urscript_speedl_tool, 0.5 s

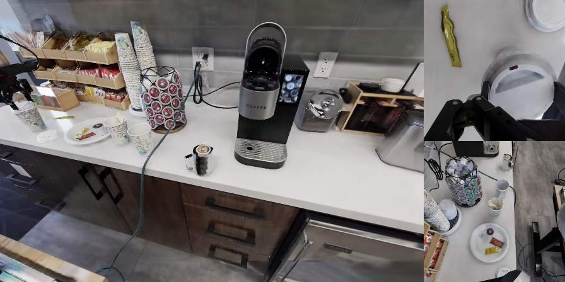R -875 341 737, 0 100 0, -4 0 -100, 75. Camera 473, 0 60 80, 100 1 0

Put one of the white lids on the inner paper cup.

speedl(in_tool([-0.001, 0.001, -0.001, 0.00, 0.00, 0.00]), a=5)
rq_move(38)
